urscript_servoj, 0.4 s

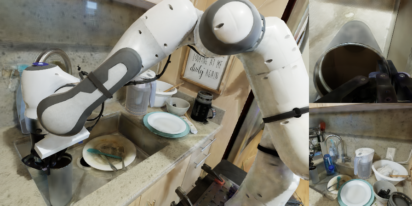R joints 23 39 17 -100 -15 137 36, 522 414 174, 0 1 -100, -18 98 1, 5. Camera 39 533 652, 58 -71 -40, -71 -68 17
servoj([0.4021, 0.6768, 0.2941, -1.7531, -0.2609, 2.3982, 0.6363])
rq_move(239)

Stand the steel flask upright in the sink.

servoj([0.4019, 0.6693, 0.2955, -1.7579, -0.2596, 2.3869, 0.6370])
rq_move(255)
